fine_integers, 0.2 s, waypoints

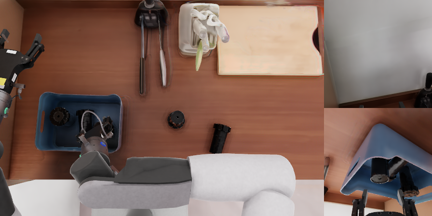R 382 73 133, 44 25 -86, -50 87 0, 59. L 571 207 288, 96 -16 -23, -17 -99 0, 70. Camera 320 -111 849, 16 0 -99, 0 -100 0
38216,7251,13329,-6745,25274,1855,5947,57115,20662,28820,23764,-2039,18799,7040

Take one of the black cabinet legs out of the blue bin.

37861,7128,10314,-6714,25437,1870,5809,57115,20662,28820,23764,-2039,18799,7040
